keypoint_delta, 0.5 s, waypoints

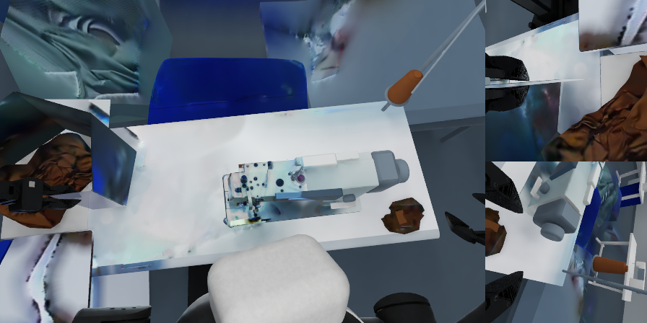R 588 844 147, -40 58 71, 86 -3 51, 92. L -474 877 162, 43 89 11, -9 -8 99, 5. Camera 1091, 0 95 30, 100 0 0

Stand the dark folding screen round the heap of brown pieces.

L500503501499498516502501485
